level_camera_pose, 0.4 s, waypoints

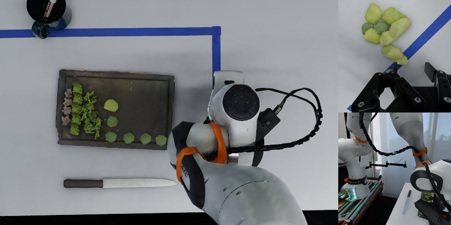R 131 1065 63, -1 100 -2, -73 -2 -68, 60. Camera 1117, 0 100 7, 100 0 0
R533766266499600498427498432060

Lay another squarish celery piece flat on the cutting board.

R565765260500600500471500404060
